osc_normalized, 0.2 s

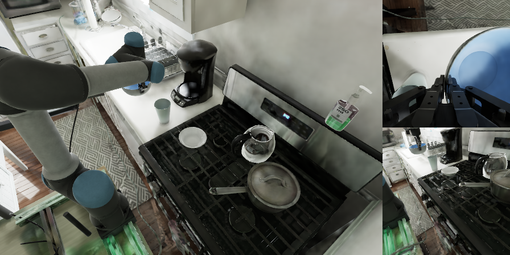R 378 394 208, 2 18 -98, 9 98 19, 5. Camera 68 -461 886, 39 54 -74, 81 -59 0

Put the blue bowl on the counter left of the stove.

[0.059, 0.094, -0.195, 0.000, 0.000, 0.000, 0.99]
